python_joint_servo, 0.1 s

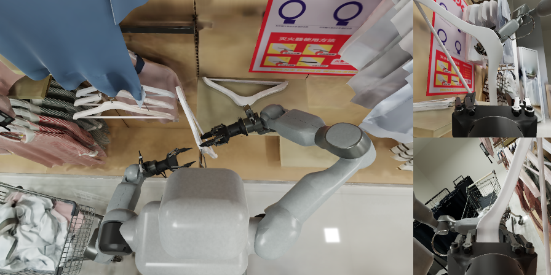R joints 54 46 -122 97 108 5 -64, 361 -7 233, -28 92 -28, 83 9 -55, 45. L joints 71 -63 -17 -86 -35 -29 67, 346 38 89, 29 -92 25, -95 -30 -2, 65. Camera -9 -47 1312, 34 2 -94, 2 -100 -1
right.servo_j([0.940, 0.801, -2.127, 1.697, 1.877, 0.083, -1.114])
right.gripper.move(0.045)
left.servo_j([1.245, -1.099, -0.303, -1.494, -0.614, -0.509, 1.161])
left.gripper.move(0.065)

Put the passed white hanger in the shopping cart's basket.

right.servo_j([0.920, 0.803, -2.112, 1.691, 1.881, 0.108, -1.116])
right.gripper.move(0.000)
